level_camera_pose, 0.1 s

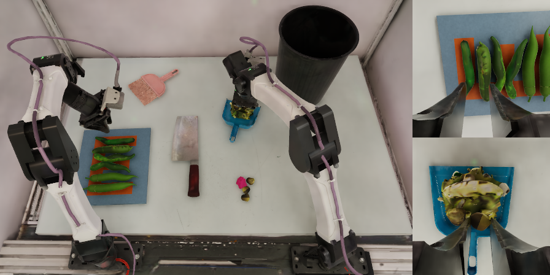R 113 885 650, 15 85 51, 96 0 -28, 21. L -308 819 531, 57 82 -2, -1 -1 -100, 26. Camera 968, -2 86 51, 100 2 0
R528721413515585551596500472021 L423705383557582498499499400026

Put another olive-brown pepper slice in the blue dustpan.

R529720413516584552596500471011
